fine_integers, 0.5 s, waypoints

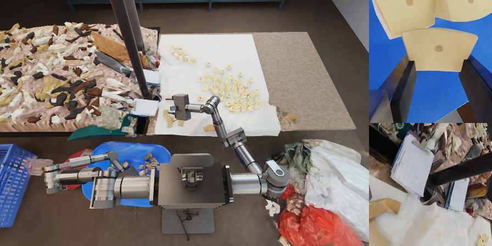R 503 116 534, 43 74 -51, 67 11 73, 80. L 90 376 128, -55 -50 -67, 23 -86 45, 28. Camera -151 29 1518, 47 -1 -88, -2 -100 0
50314,11636,53392,-13936,-23347,-15450,8000,9020,37639,12788,24684,1019,-8522,2831

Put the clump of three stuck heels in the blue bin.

50272,11648,52978,-13978,-23307,-15405,8000,9123,37808,10269,24709,1035,-8473,2503
